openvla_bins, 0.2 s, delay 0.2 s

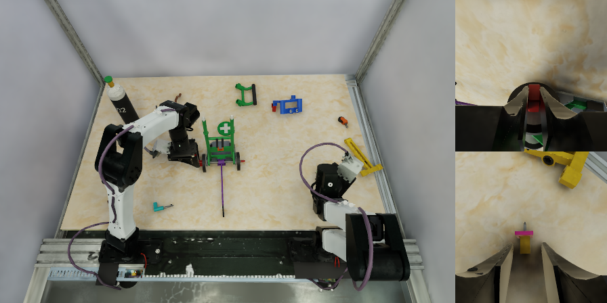R 392 104 990, 64 -32 70, 71 60 -37, 35. L -118 45 1023, 6 69 72, -4 -72 69, 14. Camera 946, -4 -49 -87

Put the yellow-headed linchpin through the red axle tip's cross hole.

128 128 128 128 128 128 97 128 128 128 128 128 128 0
